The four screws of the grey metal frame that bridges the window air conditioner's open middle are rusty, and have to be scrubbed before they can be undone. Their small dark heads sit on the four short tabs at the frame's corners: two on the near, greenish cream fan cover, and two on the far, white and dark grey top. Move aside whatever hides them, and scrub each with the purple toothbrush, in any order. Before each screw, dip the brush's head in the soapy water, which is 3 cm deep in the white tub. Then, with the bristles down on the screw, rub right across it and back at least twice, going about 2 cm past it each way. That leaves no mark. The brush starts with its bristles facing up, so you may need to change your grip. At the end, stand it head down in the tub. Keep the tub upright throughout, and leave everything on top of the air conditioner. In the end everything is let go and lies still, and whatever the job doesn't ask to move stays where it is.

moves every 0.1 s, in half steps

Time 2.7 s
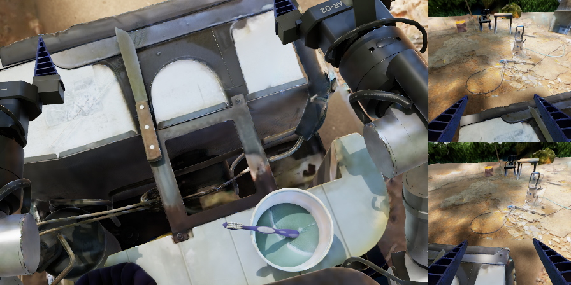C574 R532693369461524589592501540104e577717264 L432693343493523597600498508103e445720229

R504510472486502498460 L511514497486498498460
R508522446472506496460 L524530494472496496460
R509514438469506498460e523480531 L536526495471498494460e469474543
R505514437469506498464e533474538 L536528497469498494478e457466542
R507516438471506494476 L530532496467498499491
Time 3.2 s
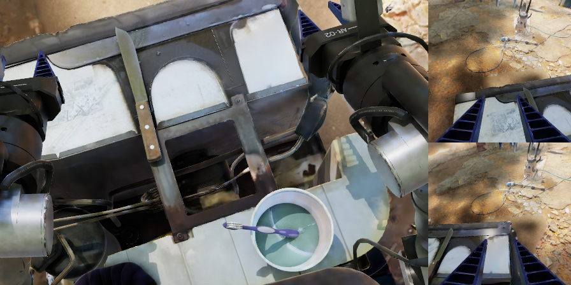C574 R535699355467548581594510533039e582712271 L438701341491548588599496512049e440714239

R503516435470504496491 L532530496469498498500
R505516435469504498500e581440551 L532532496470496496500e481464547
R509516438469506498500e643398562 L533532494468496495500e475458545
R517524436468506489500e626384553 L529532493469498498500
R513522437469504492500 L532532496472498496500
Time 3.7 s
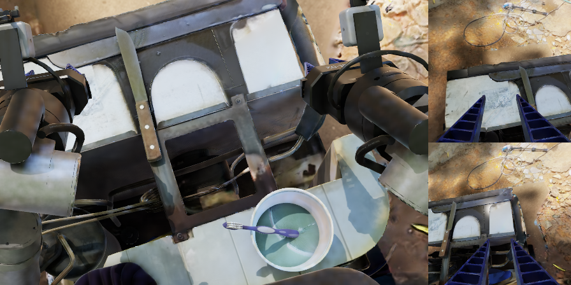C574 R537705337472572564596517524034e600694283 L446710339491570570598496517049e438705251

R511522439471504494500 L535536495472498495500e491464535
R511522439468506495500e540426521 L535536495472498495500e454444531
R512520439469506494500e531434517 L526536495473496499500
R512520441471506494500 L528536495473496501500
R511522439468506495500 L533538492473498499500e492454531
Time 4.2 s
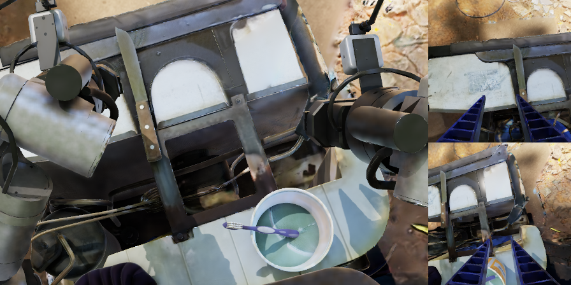C574 R539711320478589540597519513034e608680288 L455720337493586550598496521049e433694259

R511522439468506497500e514468504 L526538495475498499500
R512522439468506495500e514472502 L530538496478498498500
R511524439468506495500 L537540494478496496500
R509522438468508497500 L535540495478496496500e518472526
R509524436466508497500e514482495 L535540493478498498500e516468525
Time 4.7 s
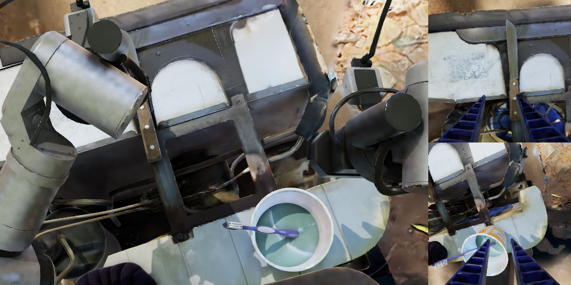C574 R541717303482597513598518501034e609676288 L464730335495595531597497524049e438687265

R510522441470506496500e520472495 L526534497482498499500
R511518453476506496500 L526530497484498498500
R506514462480504499500 L521524498488498499500
R504510478488502499500e514474495 L513514497494500500500e499476510
R501508482490502499500e515464498 L511512497494500498500e493472511
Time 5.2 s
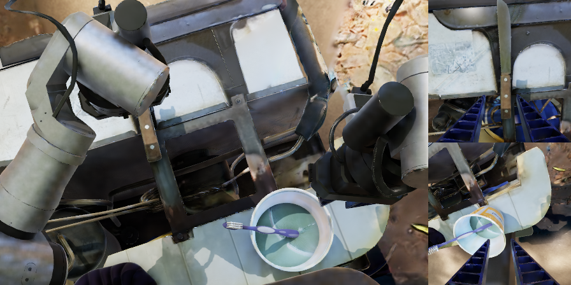C574 R543721293483599495599516495034e613671287 L470736334496598520597498525049e442683269

R505508481490502497500 L504510501494498500500
R503508480490502499500 L508512500494500500500
R502506484490502499500e511472497 L511510499494500500500
R504506486492502500500e513464499 L509510498e500478508
R505504489494502498500 L511508499496500499500e496476507
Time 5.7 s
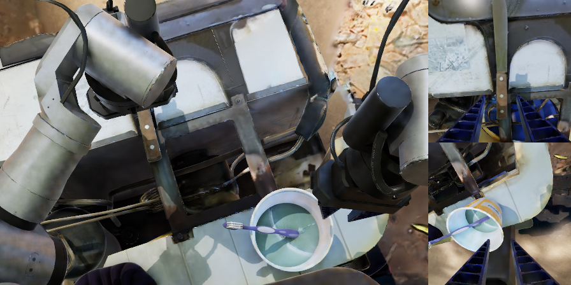C574 R544722288484598488599515492034e615665286 L472738334497599515597499526049e443679271

R502504484492502498500 L499508502
R502504486492502498500 L504508499496500501500
R502504492e504482499 L504506499
Re504480499
hold
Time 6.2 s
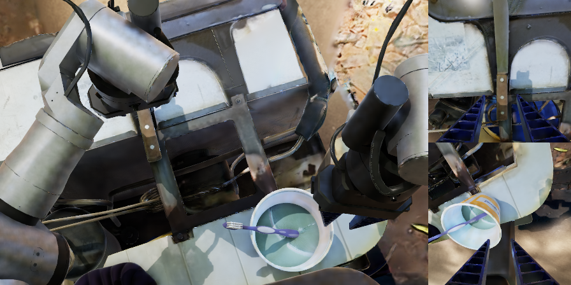C574 R544723286485598484599514490034e616663286 L472740334496599513596500526049e444677272

hold
hold
R495524496 L501520502
R491544494 L503536505
R495534488 L500530500
R496528491 L498524499500502500500
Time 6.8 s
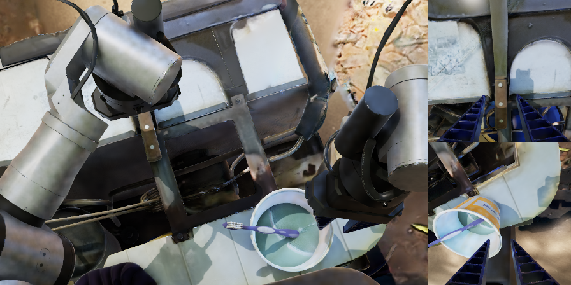C574 R543729286485598484599514490034e615666286 L473744335496599514597500526049e445679272

R495532495e501506498 L497526503e496498499
R494532490e501506498 L498528501e498496501
R500524494 L493518504
R499512496500498500465 L498508501500500500460
R499504496500498500465 L500502500500500500460
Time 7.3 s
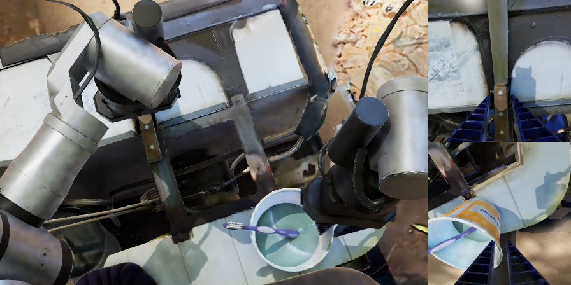C574 R542734285485598484599514491011e615668286 L473749335497599514597500525027e445679272

R499500498500500500480 L498502499500500500466
L499502498500500500481
L501502498500500500480
L498502499498500499480
R501494498 L498492499
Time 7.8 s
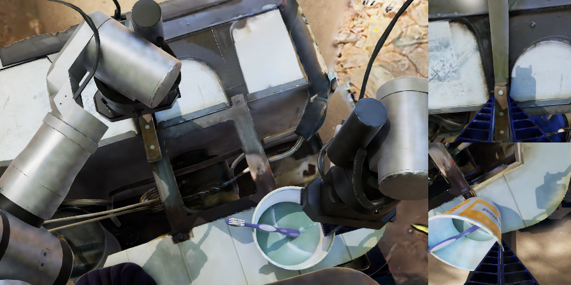C574 R542734284485598484599514490003e615668286 L473749335497599513597500524020e445679272

R501486498 L498482499
R501482498 L500474500
R500482500 L501472502
R500488500 L501482502
R499494502 L501492504e493488502
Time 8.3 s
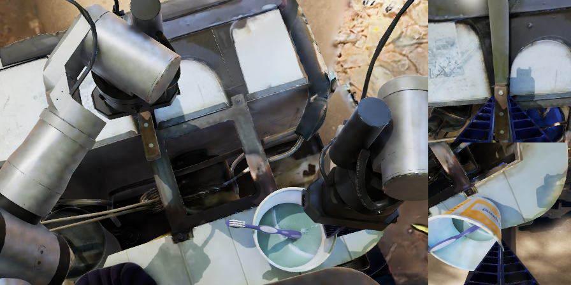C574 R542732284485598484599513491003e615667286 L473745335497599513597500524020e445677272

L499496502
L495496503
hold
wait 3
R492500498 L484498504502516501490
R487500494 L471500507502530501490
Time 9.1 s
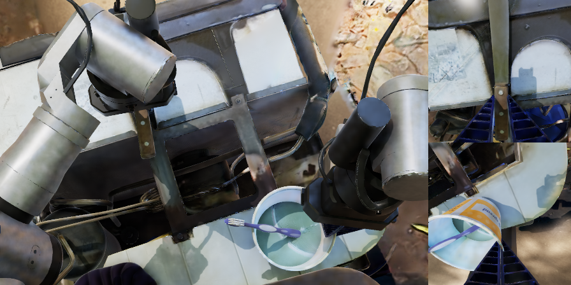C574 R541731284485598484599514490003e614667287 L471744336498599514599500516020e443675272

R475502485 L464504505500532500490
R468502481 L466506503498534499490
R462502479 L462504504499534502490
R462502479 L462504504499534502490
R461504477 L464504505500534500490
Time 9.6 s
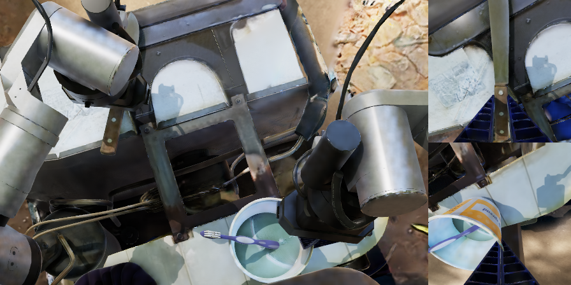C574 R533731279485598484599514490003e607671292 L462744337502599514598500482020e437674271

R462504479e465502523 L464506505500532500490
R466506480e468500520 L464506505498532499490
R467508483 L465506505498532499490
R477512485 L469508506500524500490
R488514492 L476512504500518500490
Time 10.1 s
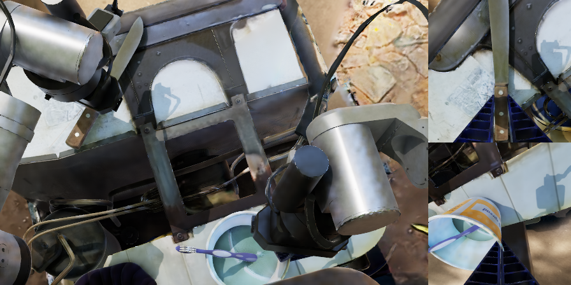C574 R526733275485598484599514491003e600672296 L454745339507599512589500455020e435673270

R495514496 L485522500500512500490
R497512497 L492530500
R499506498499500502529e504492501 L497522497499500502516
R499502498499500502529e504490501 L499508498500500500516
R507478504501498498520 L509464488500506500500
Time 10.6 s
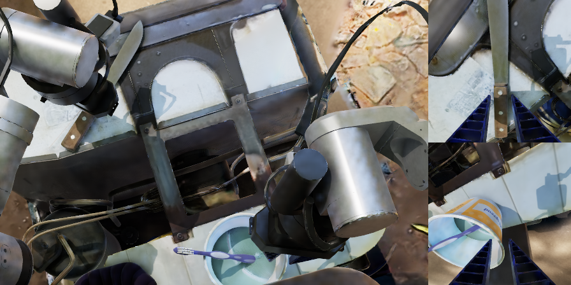C574 R525733275485597484599514491029e600671296 L453748338507599512588500452034e435674270

R509454505 L515428475498510501491
R508446517500502500500 L534434468499520502490
R510448517 L545462458499526504494
R518458534494514500500 L547478449497530503500
R524466548487524503500 L545480448499530504500
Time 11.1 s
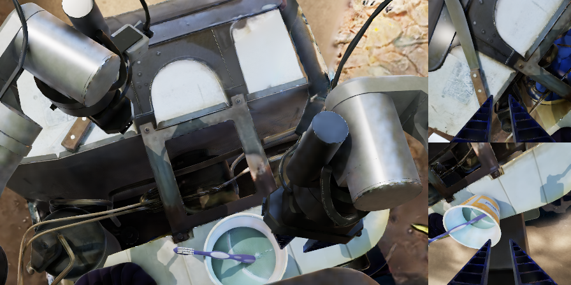C574 R529721280484597481598514485031e603664296 L462735328506599509576501435025e429670268

R528472557481532501500e544470477 L543480448498528506500
R528474557481534501500e537470479 L547480449496530505500e491474502
R529476560482534499500 L545478450497530503500e493466504
R528476557481534501500 L540476453498528506500
R523476558481534501500 L543480449498528506500
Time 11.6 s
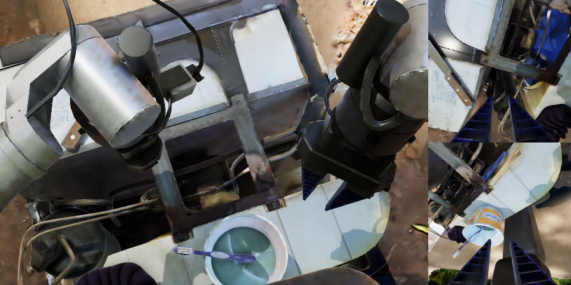C574 R536713294475592470589509455031e611658291 L473729315504600506557502418025e428666268

R519478559480532499500 L547480449499528504500
R511476557479532501500 L547480449497528503500e509462511
R502474554481532501500e490486508 L547478449496530505500e513452512
R495474555481532501500e484484512 L540476453498528508500
R493474556482534499500 L545478450498528506500
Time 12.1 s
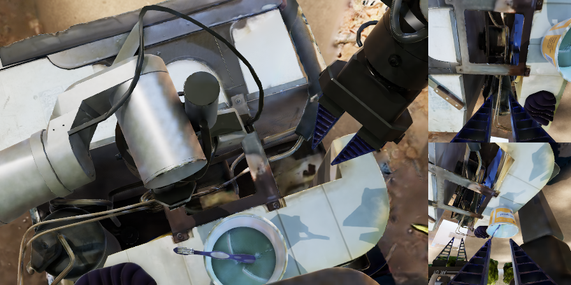C574 R537706308465586463572499431031e609656293 L485723302501600503535502406025e432658271

R486476552480534499500 L545480450499530504500
R480474551479532501500 L545480448497530503500e526454511
R478474552481530501500 L544484446497526503500e526448511
R478474552481530501500 L536490450500522506500
R488486530487518501500e483484510 L524498467499514504500
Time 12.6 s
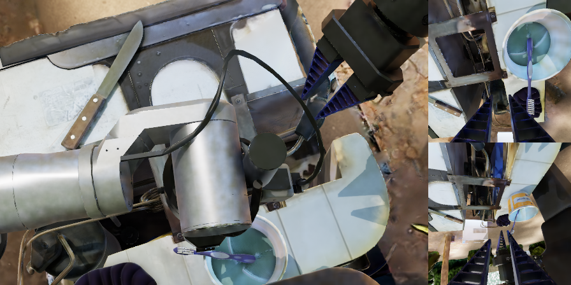C574 R532699320454580460552487415031e602655297 L496719290499600501514501401025e438651273

R489490526490516499500e486482506 L519504470498512501500
R491490533488520497500 L518506464498510501500e514470502
R488488530489518501500 L521506460499510502500e516464502
R493494519492512500500 L508504479501506502500
R493496517492510498500 L507506481499506502500
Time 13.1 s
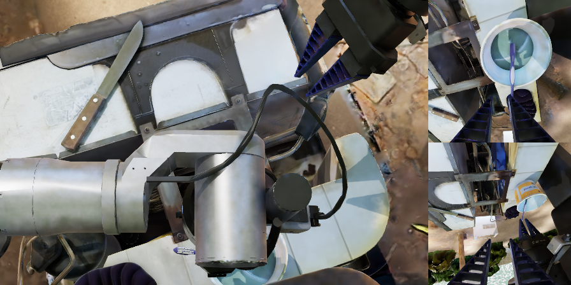C574 R529695327448576460539480410031e597652299 L500720282498600501506501400025e441646274

R491494516494510500500 L509506482
R494494515494510500500e491486504 L509506484500504500500e508482500
R494496513494508500500e491484504 L506506487e506480500
R500500516497508497500 L503504490499502502500
R498500516496508499500 L504504486498504501500
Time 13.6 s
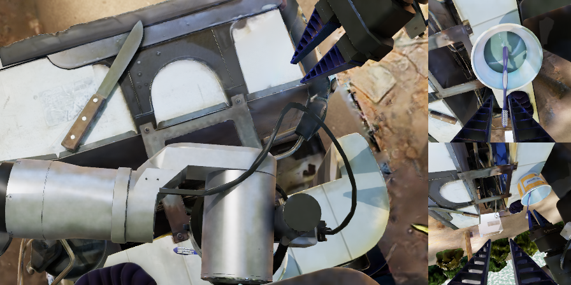C574 R528693330445574461532476409031e595650301 L502721278497600500503501400025e443644274

R494498513494508498500 L506504487
R496498507494506498500 L505504489
R499500504 L504504493
R500504500 L501502496
R500506500 Le502490499
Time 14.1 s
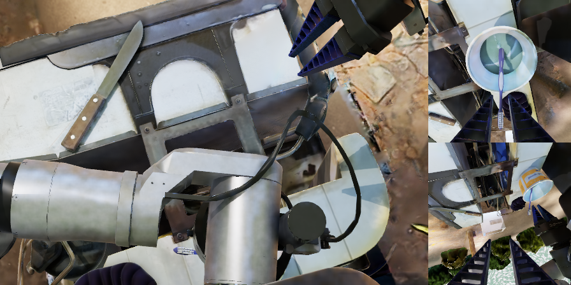C574 R527692332444573461529473408031e593650301 L503721277497600500502500400025e444644275

R500506500
R500506500
hold
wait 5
L500516500
L500532500500502500500
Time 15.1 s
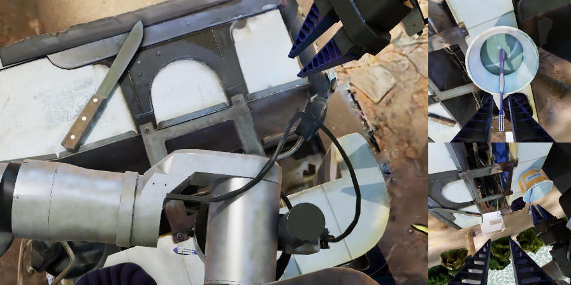C574 R527692332444573461529473408031e593650301 L503723277497600500502500400025e444644275

L499538496500504500500
L501538496
L501538496498504501500
L501538496
Re505488497 L500524500500500500475
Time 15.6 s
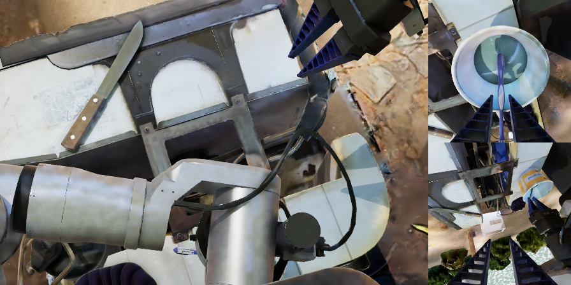C574 R527693331444573460529473408031e593650301 L503732276497600500499500400019e445649275

Re505488497 L500508500500500500475
R503498503 L500500500500500500489
L501500498500500500493
L501500498500500500493
L500500500500500500493
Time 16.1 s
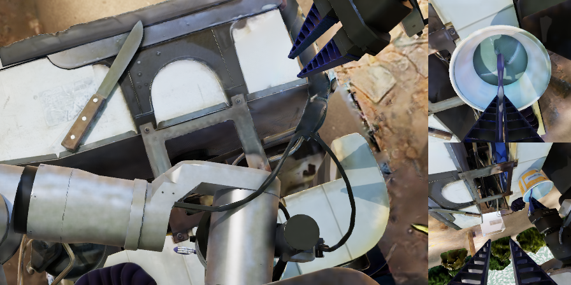C574 R527693332444573460529473408031e593649301 L503733276497600500499500400008e444649275

R496496505499506502500 L491472504508498492493
R494494509497510503500 L482444505517494484493
R497498503495506503500 L490458506514498487493
R496496505495506503500 L492460506514500487493e456490480
R494496509495508505500 L485444510519496482493
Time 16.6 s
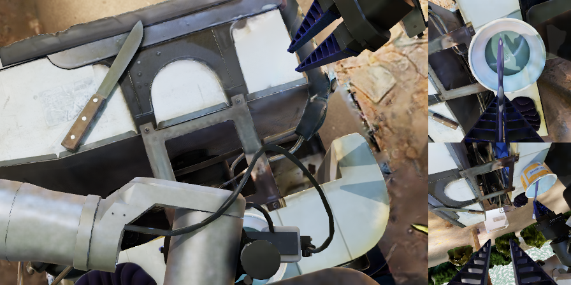C574 R526691333440570462524471407031e594649301 L499722278508599512503512401008e433645270

R489496509493510504500 L483446531523494477493
R491496510493512504500 L489460547525496476493
R491494510493510504500 L488474559525494476493
R494494509493510504500 L492482566525494476493
R489494509493510504500 L490486566525492476493
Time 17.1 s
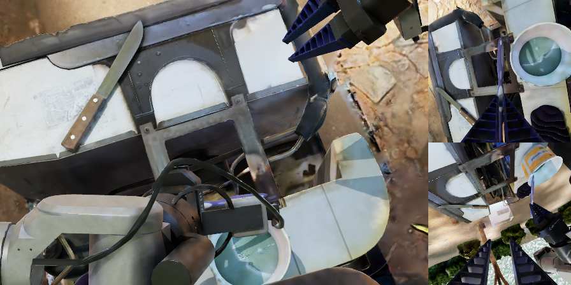C574 R524690336434566464516465408031e594650301 L497713293527589536513534407008e416645259

R491496510495510505500 L490486566525492476493
R491494510495512505500e507494496 L491486564526494474493e452542456
R494494509493512504500e507492496 L491488562526494474493e456550455
R495498509493510502500 L492494554526492474493
R493498511493510502500 L493494550526492472493
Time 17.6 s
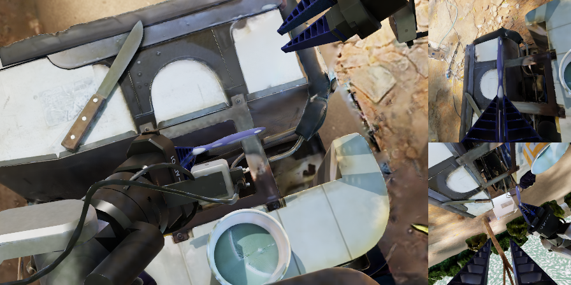C574 R522688339428561467508460409031e595650300 L495710310544568559529552420008e405656247

R493496511493510502500 L493500540524492473493
R493496511495510505500 L492502537526492474493
R494498509495512505500 L495502534526494474493
R492500506493510502500 L493504533524492473493
R487500503495508503500 L494504536526492472493
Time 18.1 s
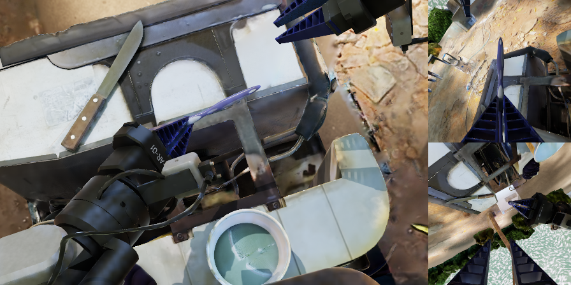C574 R520688341423557472500456410031e597651299 L494708321553537576547562437008e401673236

R485502502495508505500 L492506535526492472493
R486504498495506503500 L488508536524492473493
R485506500495506503500 L488506536523492475493
R488504497 L489506524512492485493
R490506497 L490506520510494486493
